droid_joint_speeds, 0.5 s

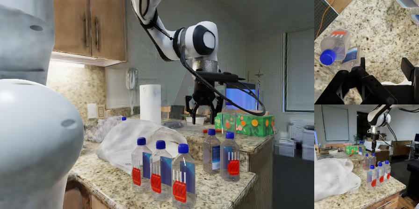R joints -5 0 1 -118 3 118 -45, 548 -30 110, 1 4 -100, -65 76 2, 61. Camera -57 -275 209, 80 60 -5, 60 -80 -2

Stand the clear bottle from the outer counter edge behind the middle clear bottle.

[-0.04, 0.27, -0.07, 0.35, 0.01, -0.08, 0.05, 0.27]
